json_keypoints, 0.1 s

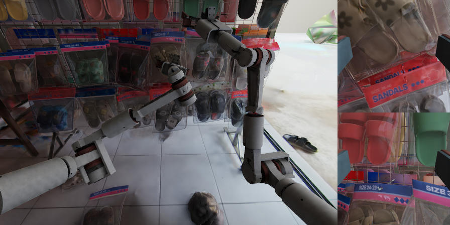R 786 -84 1017, 88 36 30, 38 -92 0, 77. L 795 -9 814, 98 1 -20, -4 -96 -27, 77. Base. Camera 108 1 1015, 83 1 -55, 1 -100 0
{"right": {"points": [680.2, -128.1, 980.9, 767.4, -39.6, 1017.3, 804.4, -129.2, 1017.2]}, "left": {"points": [677.3, -11.1, 838.5, 792.7, -55.9, 801.0, 796.8, 37.2, 827.2]}, "base": [0.0, 0.0, 0.000]}

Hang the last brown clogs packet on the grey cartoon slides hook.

{"right": {"points": [680.2, -128.0, 980.9, 767.1, -39.0, 1017.3, 804.6, -129.6, 1017.2]}, "left": {"points": [677.3, -11.1, 838.5, 792.7, -56.5, 800.9, 796.8, 37.8, 827.3]}, "base": [1.5, 9.3, 0.020]}
